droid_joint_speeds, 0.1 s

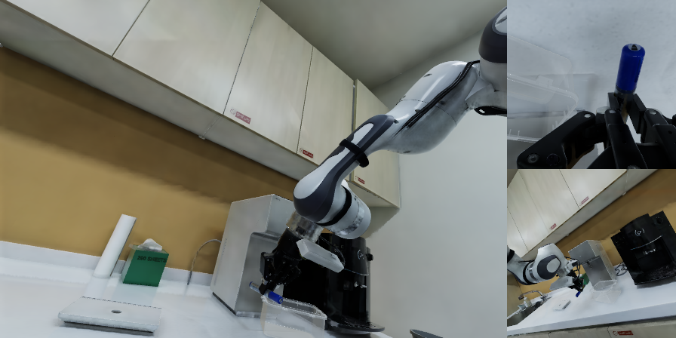R joints -22 2 33 -141 14 169 -6, 575 101 112, 42 14 -90, -6 99 13, 18. Camera 82 463 201, 84 -41 36, -50 -84 22

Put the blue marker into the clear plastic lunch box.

[0.00, -0.03, -0.21, 0.10, 0.48, -0.25, -0.78, 1.00]
